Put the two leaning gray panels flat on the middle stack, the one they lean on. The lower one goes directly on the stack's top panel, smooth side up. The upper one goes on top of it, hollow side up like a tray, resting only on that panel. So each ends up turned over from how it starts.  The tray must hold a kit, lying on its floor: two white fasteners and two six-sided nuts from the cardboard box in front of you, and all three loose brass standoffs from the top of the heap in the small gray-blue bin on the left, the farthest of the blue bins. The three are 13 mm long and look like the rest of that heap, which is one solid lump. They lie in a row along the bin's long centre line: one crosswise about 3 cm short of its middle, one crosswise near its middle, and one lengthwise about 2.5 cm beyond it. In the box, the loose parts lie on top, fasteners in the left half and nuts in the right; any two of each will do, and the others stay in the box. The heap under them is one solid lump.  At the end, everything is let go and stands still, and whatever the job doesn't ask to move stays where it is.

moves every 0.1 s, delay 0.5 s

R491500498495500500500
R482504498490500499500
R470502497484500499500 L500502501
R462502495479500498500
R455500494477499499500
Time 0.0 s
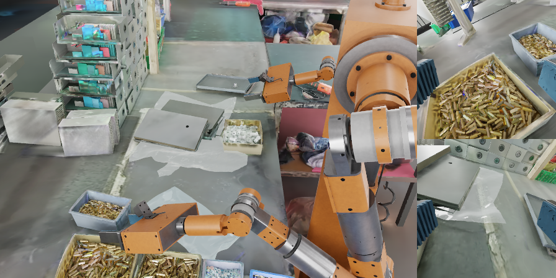C533 R538653571412536533522469593088e675651544 L451652394412536531543533584089e583664360

R452499494476499499500
R451500494475500499500
R451500494475500499500
R452502493474500499500
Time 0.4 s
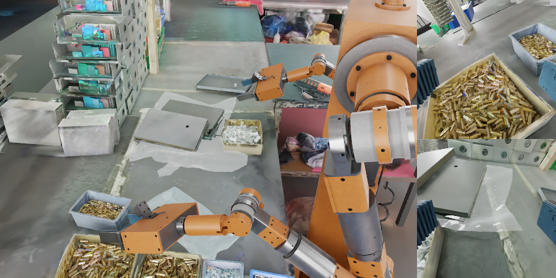C533 R525654569413546521521496598088e657658549 L451652394412536531543533584089e583664360

R452501493474500499500
R452501492474499498500
R452500492474499499500
R455503489477500499500
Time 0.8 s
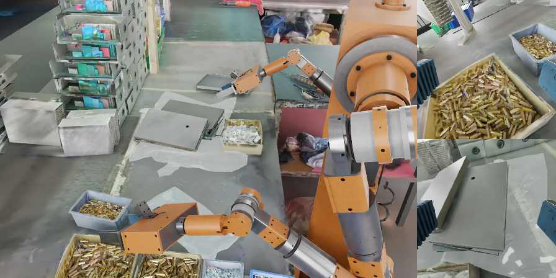C533 R505655565414552501521532593088e631662551 L451652394412536531543533584089e583664360

R458508486479500498500
R471512481487499499500
R484515477495499500500
R493514480
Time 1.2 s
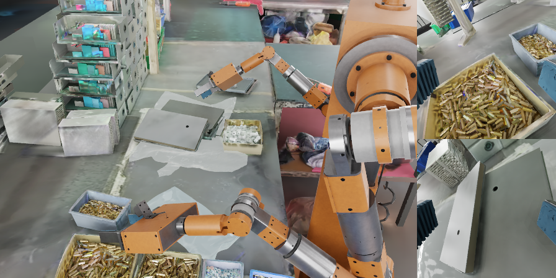C533 R487655562415551483521561577088e611661551 L451652394412536531543533584089e583664360

R497512485
R499508493
R501505498
R501503499
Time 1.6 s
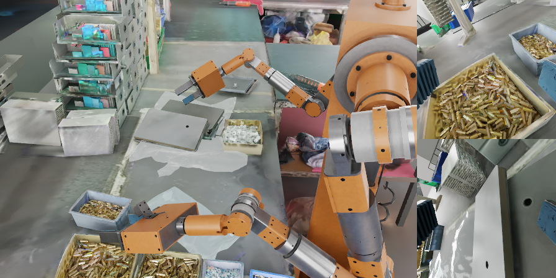C533 R474657556415546474521575563088e599659547 L451652394412536531543533584089e583664360

R501503499
R501503500
R501502500
hold
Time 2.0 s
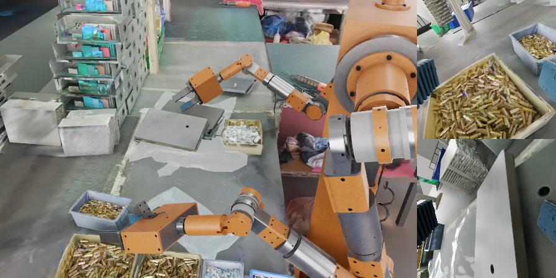C533 R473660552416546473521575563088e599660544 L451652394412536531543533584089e583664360

hold
hold
R499501498
R499503497
R500503497
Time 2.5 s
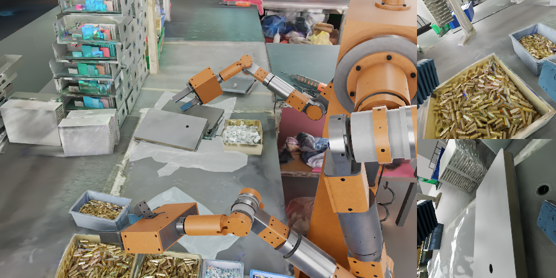C533 R473660552416547473521575563088e599660543 L451652394412536531543533584089e583664360

R500503497
R499502497
R499502497
R499502497
R499502496
R499502496
R500502497
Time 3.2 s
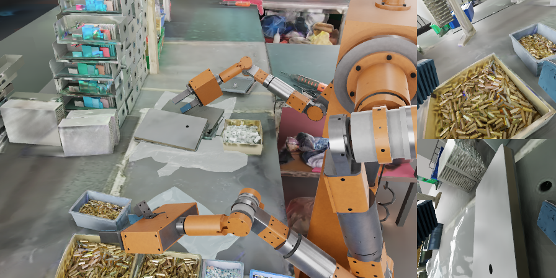C533 R472661551416547473521575563088e600660542 L451652394412536531543533584089e583664360

R500502497
R499502497
R499502496
R499502496
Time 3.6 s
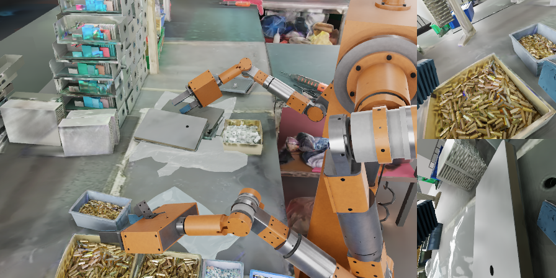C533 R472662550416547473521575563088e600660541 L451652394412536531543533584089e583664360

R499501497
R499501498
R499501498
R499501497
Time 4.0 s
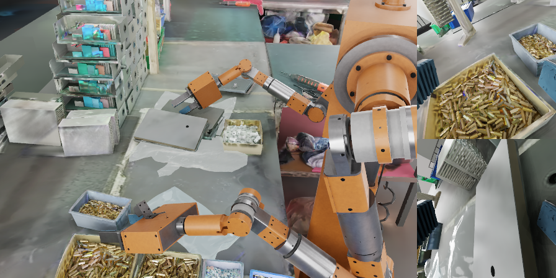C533 R472663548416547473521575563088e600661541 L451652394412536531543533584089e583664360

R499501497
R499500498
R500500500
hold
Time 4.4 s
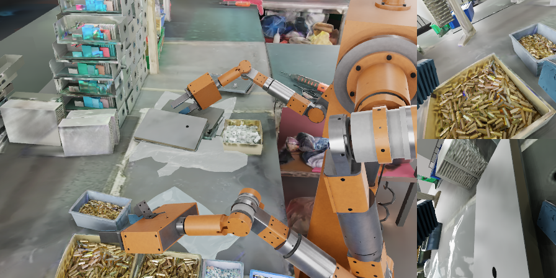C533 R471663547416547473521575563088e600661540 L451652394412536531543533584089e583664360

hold
hold
R500495499
R500491499
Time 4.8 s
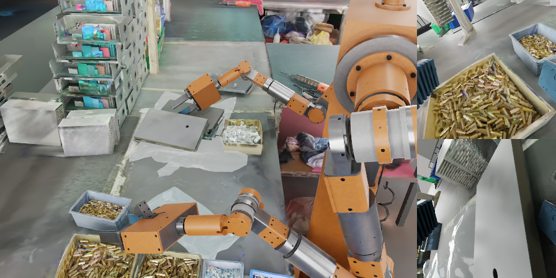C533 R471664547416547473522574563088e599661539 L451652394412536531543533584089e583664360

R499488497
R498486495
R497486493
R497487493
R497487492
R497486491
R496486490
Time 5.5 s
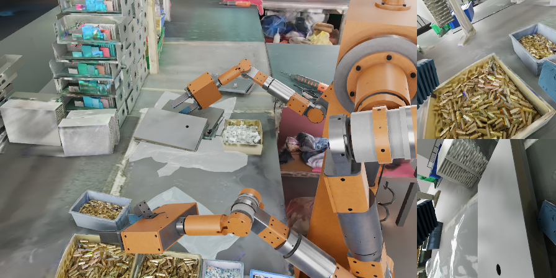C533 R471660545416548473522574563088e598660539 L451652394412536531543533584089e583664360

R496487490
R497488490
R497489490
R497492492
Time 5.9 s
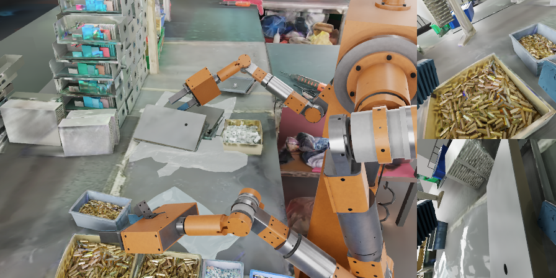C533 R470655542416548473522574563088e595659538 L451652394412536531543533584089e583664360

R497494494
R499497497
hold
hold
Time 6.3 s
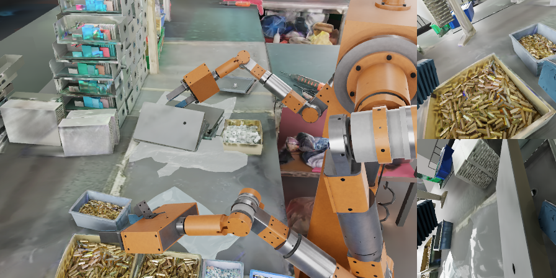C533 R469651538416548473522574563088e593659537 L451652394412536531543533584089e583664360

hold
R498504501501500500481
R497508503501500500481
R499511504501499500469
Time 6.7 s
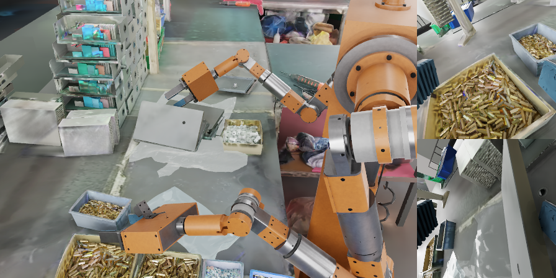C533 R468649537416547473522575563088e592658536 L451652394412536531543533584089e583664360

R502512504502499500477
R502512505505499499466
R502512505507499499475
R502510506507498499468
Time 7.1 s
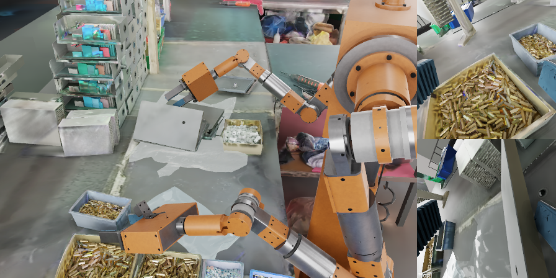C533 R467650537416547474522574563073e592658536 L451652394412536531543533584089e583664360

R503509507507498499478
R502505505504499499474
R501501501501500500483
R500500500500500500487
